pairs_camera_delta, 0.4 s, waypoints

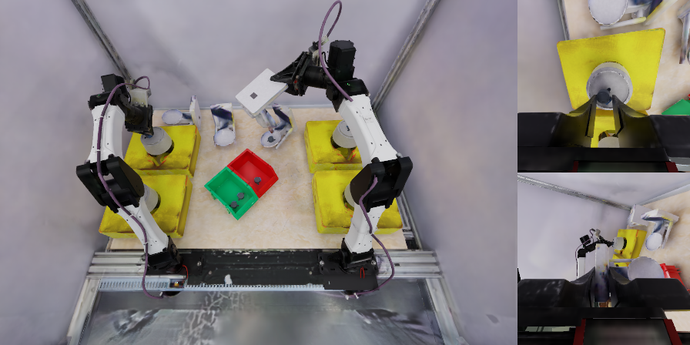R 53 -284 689, -86 -33 40, 29 34 90, 24. L -432 -160 868, -3 -2 100, 100 8 3, 29. Camera 857, -3 -49 -87

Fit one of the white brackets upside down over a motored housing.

R: position x=-57 y=+70 z=+40 rotation rx=-27.4 ry=-17.0 rz=-12.4 grip=-24 | L: position x=+4 y=-14 z=-12 rotation rx=+3.7 ry=+0.9 rz=+1.6 grip=-29
